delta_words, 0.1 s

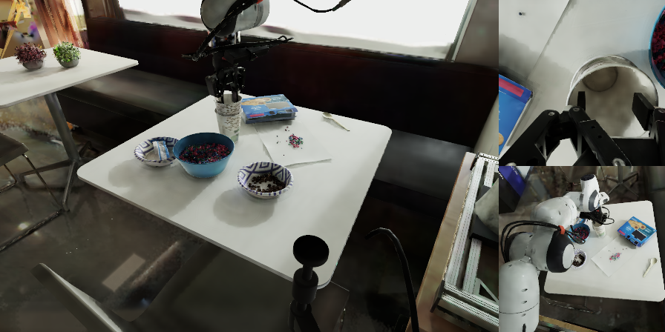R -66 385 899, 2 100 -2, -71 1 -70, 55. Camera 525, 0 57 82, 100 0 0

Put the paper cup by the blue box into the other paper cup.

R left 10 down 21 away 10 tipaway 1 tipleft 1 open 1
